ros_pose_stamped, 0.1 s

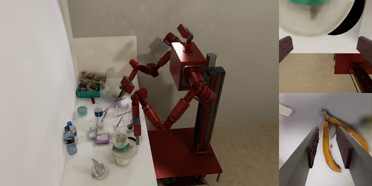R 477 -184 27, 50 12 -86, 24 -97 0, 24. L 393 410 135, -3 0 -100, 0 -100 0, 94. Camera 500 1558 1260, -9 -82 -56, -99 11 0
right_pose: {position: {x: 0.4772, y: -0.1841, z: 0.0270}, orientation: {x: -0.957, y: -0.118, z: -0.264, w: 0.032}}
right_gripper: {position: 0.0244}
left_pose: {position: {x: 0.3935, y: 0.4102, z: 0.1349}, orientation: {x: 1.000, y: -0.001, z: -0.014, w: 0.000}}
left_gripper: {position: 0.0940}

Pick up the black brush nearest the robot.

right_pose: {position: {x: 0.4775, y: -0.1759, z: 0.0587}, orientation: {x: -0.956, y: -0.122, z: -0.265, w: 0.035}}
right_gripper: {position: 0.0234}
left_pose: {position: {x: 0.3936, y: 0.4101, z: 0.1351}, orientation: {x: 1.000, y: -0.001, z: -0.013, w: 0.000}}
